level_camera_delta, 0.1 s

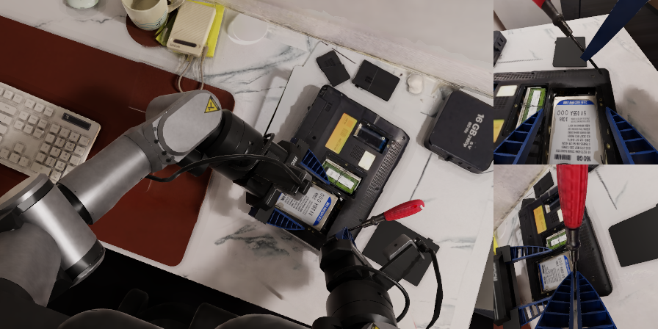R 156 985 59, 5 77 63, 60 48 -64, 3. L 105 1026 118, 71 58 -40, -50 1 -87, 83. Camera 1075, 0 98 17, 100 0 0

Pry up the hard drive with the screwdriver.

R499499521509477469497 L501503500500500500499
